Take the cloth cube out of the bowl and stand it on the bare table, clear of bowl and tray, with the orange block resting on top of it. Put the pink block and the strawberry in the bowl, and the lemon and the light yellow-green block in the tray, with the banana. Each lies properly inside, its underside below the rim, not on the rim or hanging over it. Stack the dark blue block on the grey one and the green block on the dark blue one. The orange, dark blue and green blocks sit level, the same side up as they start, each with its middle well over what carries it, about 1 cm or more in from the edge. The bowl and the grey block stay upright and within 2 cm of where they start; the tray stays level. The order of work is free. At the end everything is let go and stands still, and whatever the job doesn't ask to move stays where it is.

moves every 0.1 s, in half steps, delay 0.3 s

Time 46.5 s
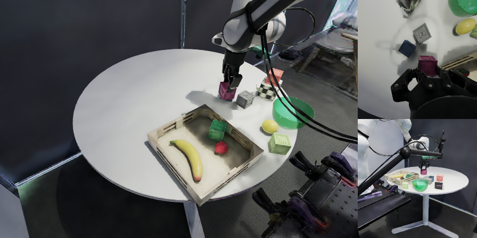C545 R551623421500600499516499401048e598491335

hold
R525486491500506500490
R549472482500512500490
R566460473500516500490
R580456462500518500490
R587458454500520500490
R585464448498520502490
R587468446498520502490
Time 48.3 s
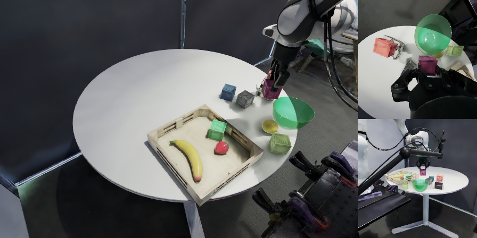C545 R591612408502600499484499401048e614473319

R573514467501522504490
R552538475501520504490
R533560483501516504490
R518572488501514504490
R507582496501510504490
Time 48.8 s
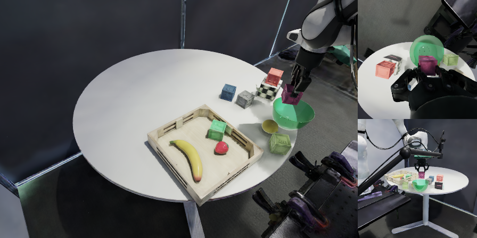C545 R607614401502600499471499404048e619470316

R501582504
R496574509
R494564511
R495552515
R493536518
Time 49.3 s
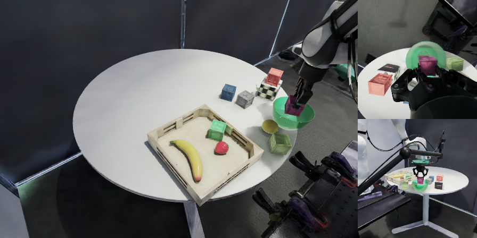C545 R612624397501600499464499407048e618473320

R493530518
R493526518
R493526516
R495528513
R494530511
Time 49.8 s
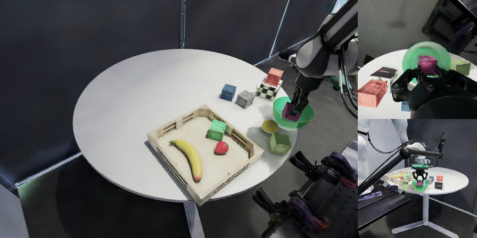C545 R612633397501600499463499407048e616477327

R494530511
R495524513
R495520513
R493514516
R493510516
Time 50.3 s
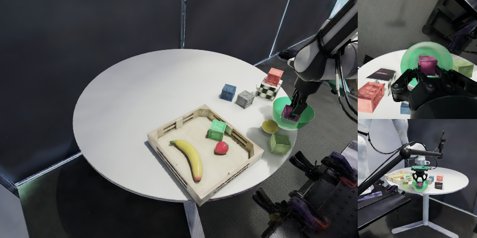C545 R612636396501600499463499407048e616478329

R493510516
R493510516
R495510513
R498508509
R499506504
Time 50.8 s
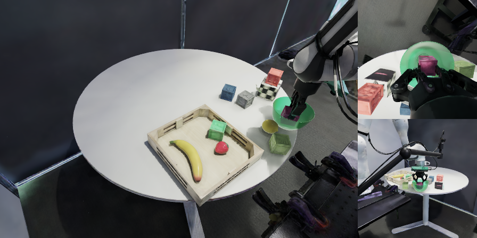C545 R612637396501600499463499407048e616479329

hold
hold
hold
hold
hold
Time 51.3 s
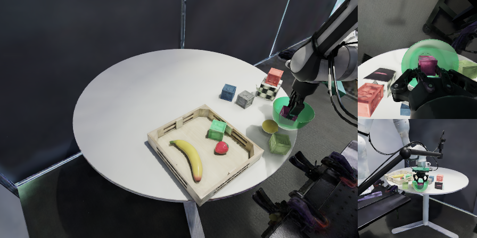C545 R611638398500600499464499407048e615480331

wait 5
R500498498500500500517
R500498498500500500517
R498464500500500500517
R496428503500500500512
R461410530500502500500
R427404553498504498500
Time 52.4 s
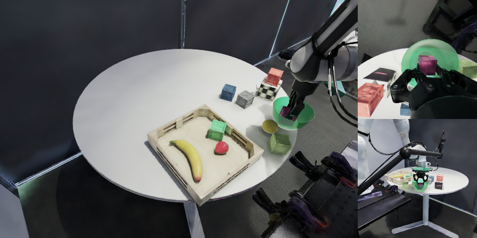C545 R611638398500600499464499407054e615481332

R395426576497508496500
R378456592495508495500
R378490602495508495508
R381516609495510493508
R385540617494510491506
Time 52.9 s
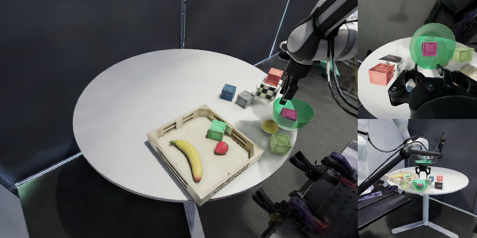C545 R599624407497600502463500407066e614477326

R382554622494510491500
R384566621494510491500
R383574619494510491500
R409580598494508491500
R432582579496506491500
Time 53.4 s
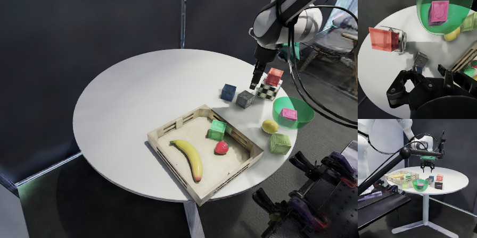C545 R577621424496600501459500409074e606484332

R465568550496506491500
R487548529496504491500
R499530515496504491500
R505518505496502491500
R508512500496502491500
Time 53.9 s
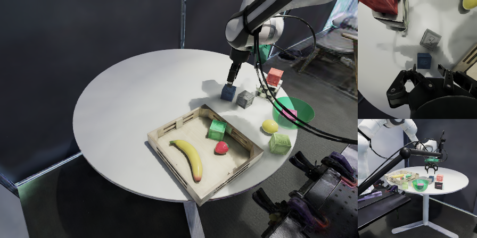C545 R559630440496600501456499410074e597502344

R510514498496502491500
R508516498496502493500
R506514501
R504510501
R502504502
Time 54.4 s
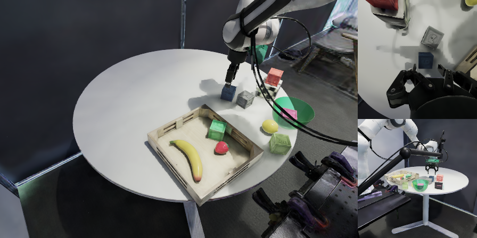C545 R559633441498600499455499411074e596505346

hold
R500496498
R500496498
R499496496
R501496496
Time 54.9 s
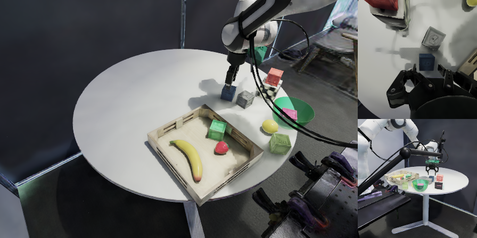C545 R559635442500600499455499411074e595507347

R501496496
R502496498
R501496496
R501496496
R500522498
R500548498
R501562496
R501570494
R496554501
R493536507505500503500
R490518510505500505500
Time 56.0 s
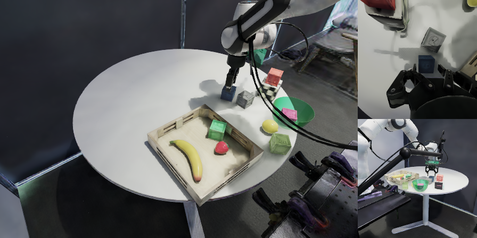C545 R560637441501600498455498411074e595508347

R488510513505500505500
R488508511505500505500
R488508511505500505500
R489510508
R493510504
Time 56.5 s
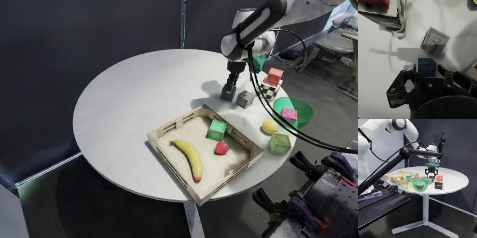C545 R561643440502600497455498411074e594511348

R496508501
R498504500
hold
hold
hold
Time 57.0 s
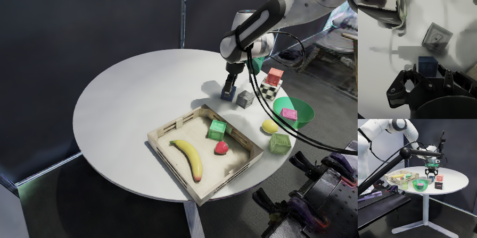C545 R560644441500600500455500411074e594512348

hold
hold
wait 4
R502500500500498500460
R502500500500498500460
R502500500500500500460
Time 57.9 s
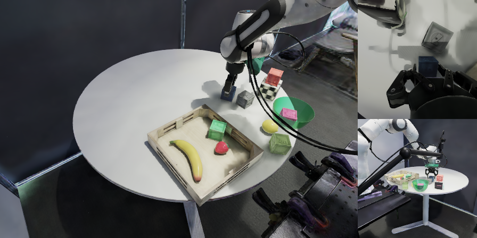C545 R559644441500600500455499411074e594512349

R502500500500500500460
R504462497500500500460
R505426493498500498460
R505392493498500498460
R508366488498500498460
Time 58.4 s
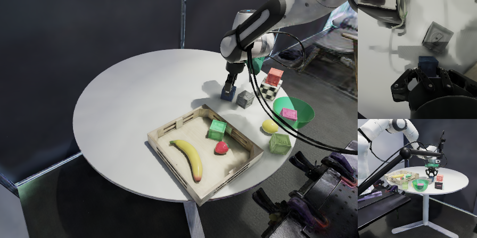C545 R559644441499600500455499411048e594512349

R511394484
R518434478
R521472473497500495490
R522496475496500493490
R520502480496500493490
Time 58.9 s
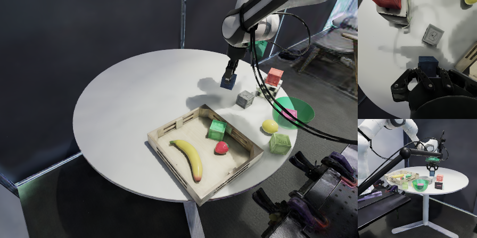C545 R557628443497600501455499411048e596504345

R516496487497500495490
R511490492
R504486497
R500490498
R498494500
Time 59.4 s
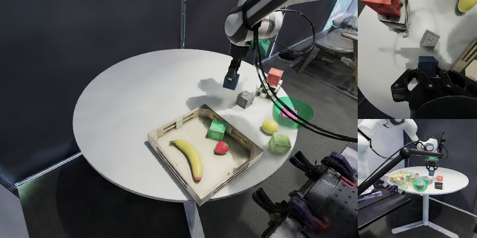C545 R560627440499600499455498411048e597502344

hold
R500504502
R500506502
R500504502
R498504502
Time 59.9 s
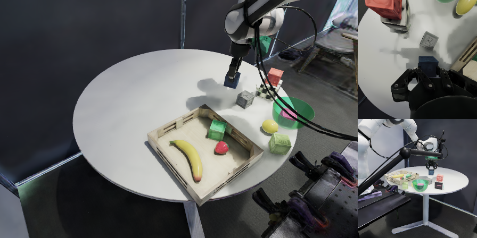C545 R560625440500600499455499410048e597500343

R499502504
R499502504
R499502504
R499502504
R518480488502514500490
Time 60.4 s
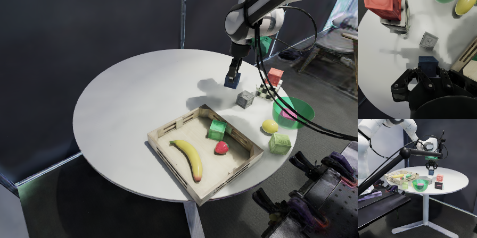C545 R560625440500600498455499411048e597500343

R539458472502530500490
R562454455502540500490
R572454443502544502490
R558464445503536504490
R543492451501532504490
R528514458501528506490
R520528467503526505490
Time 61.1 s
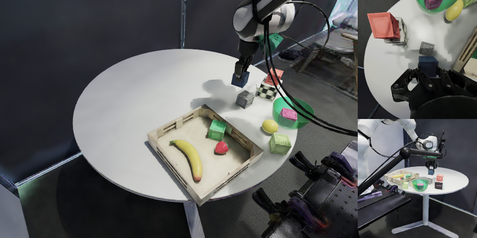C545 R569621436502600498439500421048e599495340

R513530475503524505490
R509520482503518505490
R500514490503512505490
R495512497505508505490
R494512499505506505490
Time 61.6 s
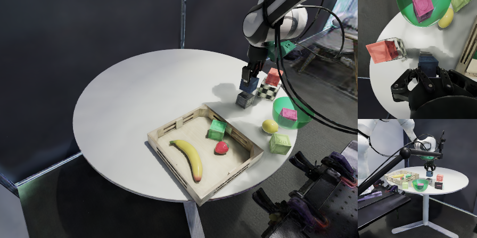C545 R576624430502600498427500431048e601490337

R494514499505504505490
R494518499503504504490
R492520502503504504490
R491516504503502504490
R491512506505502505490
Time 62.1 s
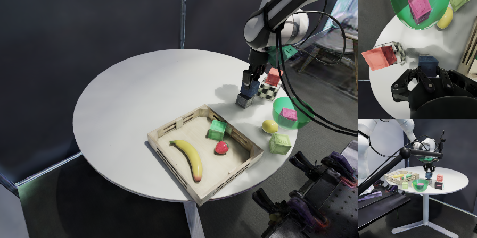C545 R577627428501600498424500435048e601490337

R489508508505502505490
R491506508505502505490
R489506508503502505490
R489504508
R491504506
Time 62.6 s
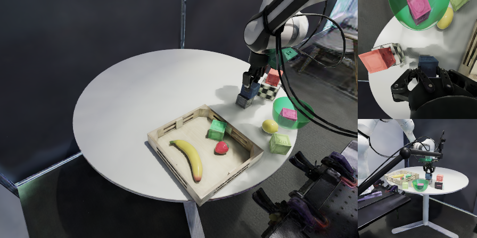C545 R577628427502600498424500435048e600491337

R495504505
R498504502
hold
hold
hold
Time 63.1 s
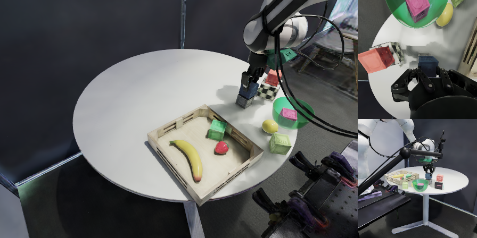C545 R576629428499600499422499437048e600491337

hold
hold
R500500502500500500533
R500500502500500500533
R500468500500502500533
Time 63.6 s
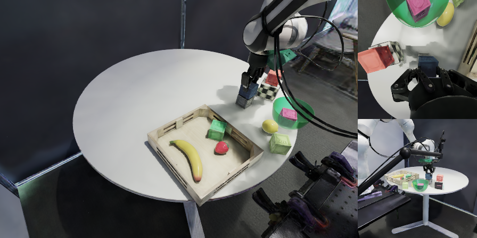C545 R576629428499600499423499436048e600491337

R500434498500506500526
R478406464500522500516
R460386422498538498507
R438394376496550499500
R430410343495554497500
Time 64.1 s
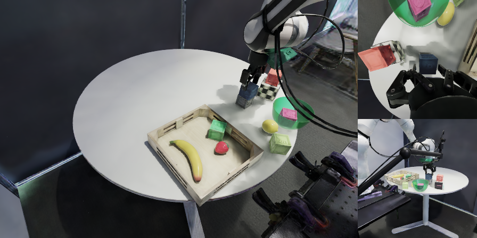C545 R576628429499600500423499436074e600491337

R432436326495556497487
R440454322495558495487
R445472327497558496489
R447484335499558496500
R446502342502558498500
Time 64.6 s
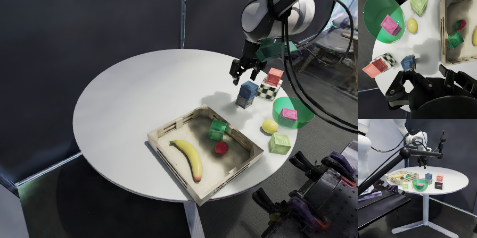C545 R561612411498600500407498462074e600478321

R445514348502558498500
R445538358502558498500
R447558366502558498500
R456586391502558498500
R464610413502558498500
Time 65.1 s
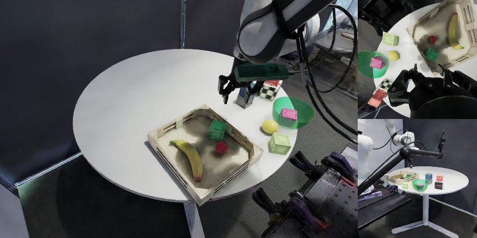C545 R547613382498600499400498497069e600472308

R478610449502550498500
R489604474502542498500
R493570493502528498500
R492538500500516498500
R486512503500510500500
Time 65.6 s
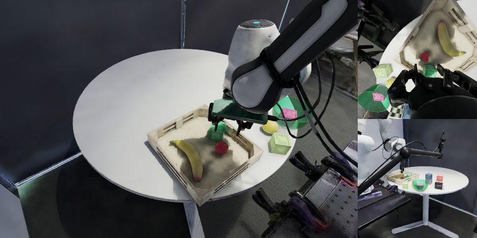C545 R540629363499600500404499529069e592475306

R482498502498508502500
R484496499498506502500
R487498496
R491498496
R495500497
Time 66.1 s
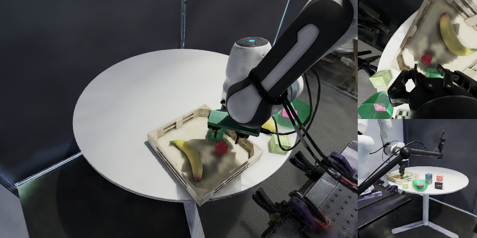C545 R540636363500600501407499536069e586480309

hold
hold
hold
hold
hold
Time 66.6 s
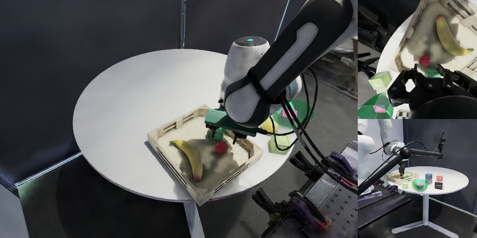C545 R538635363498600501408498538069e586480309

hold
hold
hold
hold
R497526496500504498500
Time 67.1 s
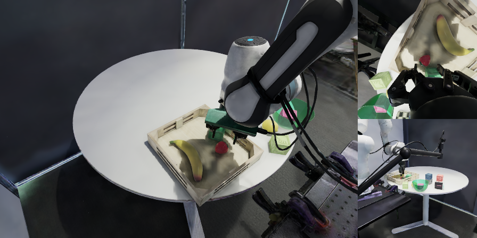C545 R539635363499600500408499539069e586480309

R493550493500508498500
R496564493500506498500
R499568494
R498550502
R497530507505504503500
R494512509505502505500
